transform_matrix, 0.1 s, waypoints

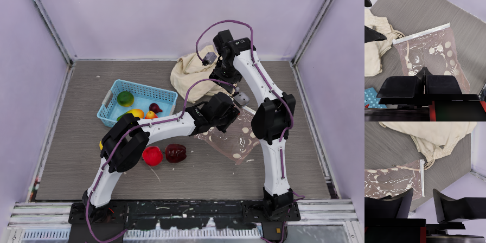R 459 -198 166, 32 -7 -94, 75 -59 30, 59. L 320 -178 110, 46 -67 -59, -83 -56 -1, 0. Camera -181 16 943, 52 -1 -86, -1 -100 0
right matrix: 0.580 0.749 0.320 0.459 0.804 -0.590 -0.074 -0.198 0.133 0.300 -0.945 0.166; gripper: 0.059
left matrix: 0.326 -0.827 0.458 0.320 -0.487 -0.562 -0.669 -0.178 0.810 -0.005 -0.586 0.110; gripper: 0.000

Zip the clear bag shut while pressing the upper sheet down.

right matrix: 0.582 0.750 0.314 0.459 0.804 -0.588 -0.088 -0.199 0.118 0.304 -0.945 0.166; gripper: 0.060
left matrix: 0.277 -0.820 0.501 0.289 -0.403 -0.572 -0.714 -0.162 0.872 -0.004 -0.489 0.156
